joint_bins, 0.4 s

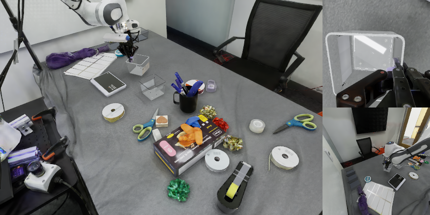R joints 10 43 8 -93 -15 136 -4, 666 193 85, 3 -8 -100, -49 87 -8, 4. Camera 263 -724 614, 40 62 -68, 81 -58 -6

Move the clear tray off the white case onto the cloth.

128 132 127 130 127 131 129 1
